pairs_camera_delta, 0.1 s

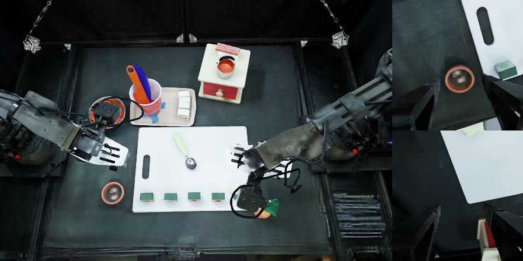R 148 80 715, 7 18 98, -96 -24 12, 49. L -232 80 719, 4 27 96, 96 25 -12, 48. Camera 843, 0 -40 -91

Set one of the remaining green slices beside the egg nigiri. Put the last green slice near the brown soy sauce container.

R: position x=+8 y=-8 z=+8 rotation rx=-0.4 ry=+0.4 rz=+2.0 grip=+1 | L: position x=-6 y=-8 z=+6 rotation rx=+0.7 ry=+0.8 rz=+0.9 grip=+1
